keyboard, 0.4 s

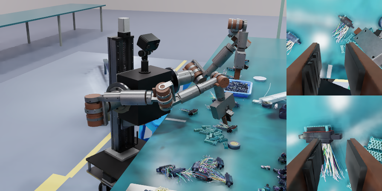R 462 780 1734, 32 94 15, -73 34 -59, 23. L 524 557 1841, -6 100 -2, -18 -3 -98, 23. Base. Camera 861, 0 34 94, 100 0 0

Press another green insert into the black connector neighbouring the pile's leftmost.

R> a1 s2 x1 L> x1
